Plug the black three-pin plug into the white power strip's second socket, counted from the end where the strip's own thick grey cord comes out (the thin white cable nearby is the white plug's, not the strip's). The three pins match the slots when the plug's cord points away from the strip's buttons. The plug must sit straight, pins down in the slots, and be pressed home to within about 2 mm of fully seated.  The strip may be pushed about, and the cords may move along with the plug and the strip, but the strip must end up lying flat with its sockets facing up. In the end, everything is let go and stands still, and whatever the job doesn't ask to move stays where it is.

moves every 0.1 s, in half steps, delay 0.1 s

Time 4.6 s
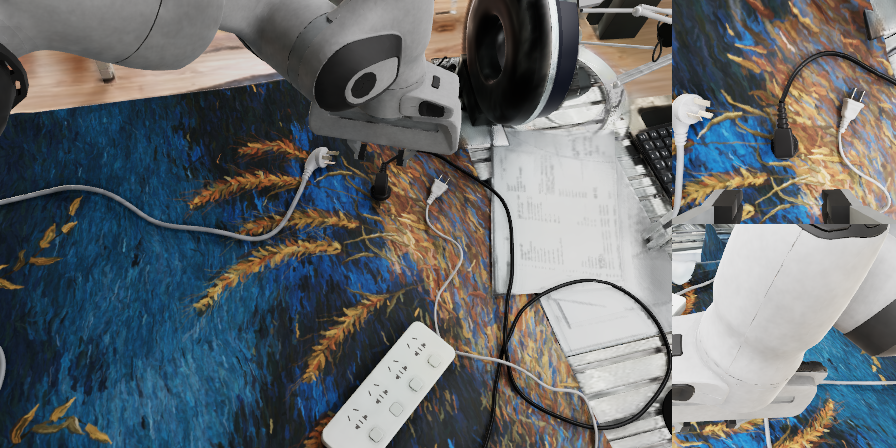C562 R529677369508598484597489480045e433574322

R505508503
R503506502
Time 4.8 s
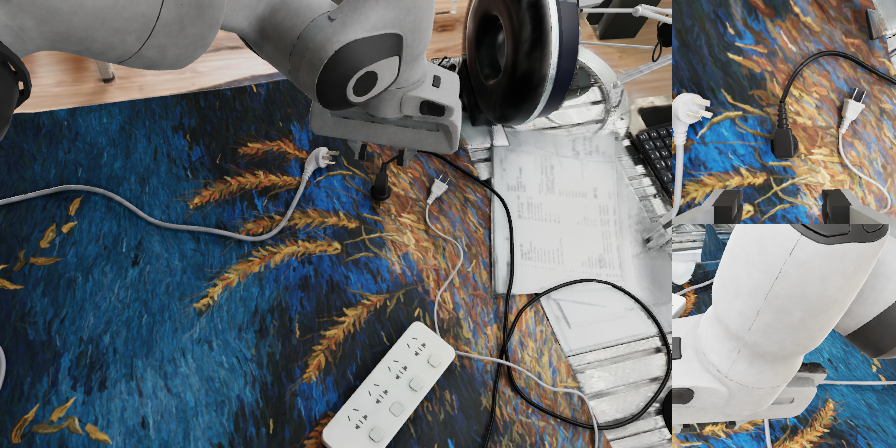C562 R529678369507598483597489480045e433575322

R503502502
R502500501
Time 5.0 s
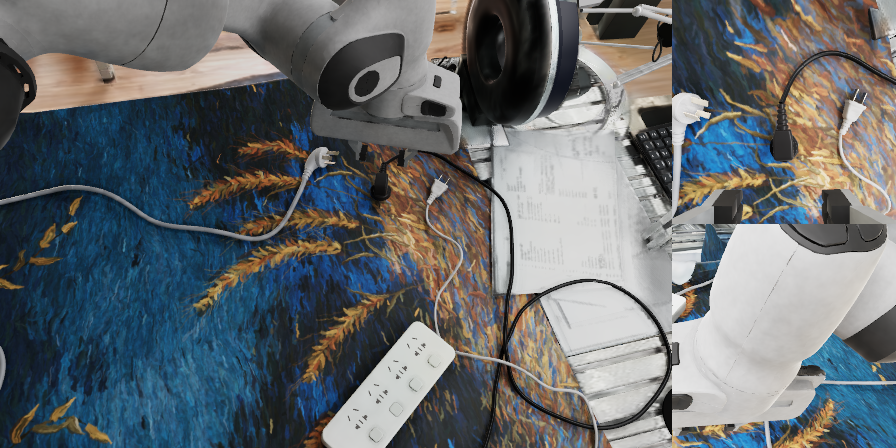C562 R529678370507598483598490481045e433576323

hold
hold
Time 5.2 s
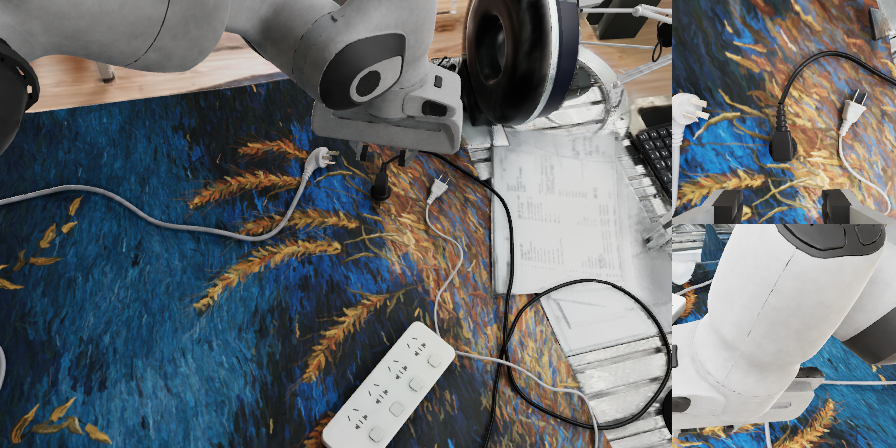C562 R529679370507598483598490481045e433577323

hold
hold
